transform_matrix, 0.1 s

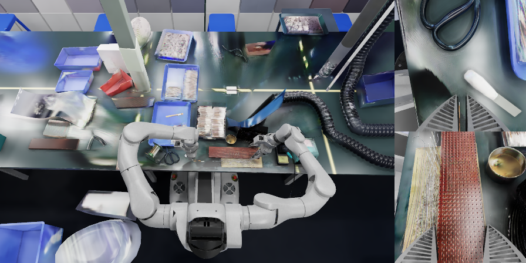R 450 -300 26, 1 43 -90, 100 -3 0, 76. L 411 82 21, 1 0 -100, 99 -14 1, 11. Camera -110 17 1393, 46 2 -89, 1 -100 -2
right matrix: 0.023 1.000 0.010 0.450 0.905 -0.025 0.425 -0.300 0.426 -0.001 -0.905 0.026; gripper: 0.076
left matrix: 0.143 0.990 0.007 0.411 0.990 -0.143 0.004 0.082 0.005 0.006 -1.000 0.021; gripper: 0.011

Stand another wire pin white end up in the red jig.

right matrix: 0.024 1.000 0.010 0.450 0.905 -0.026 0.424 -0.300 0.425 -0.001 -0.905 0.026; gripper: 0.072
left matrix: 0.142 0.990 0.008 0.411 0.990 -0.142 0.002 0.082 0.003 0.007 -1.000 0.018; gripper: 0.012
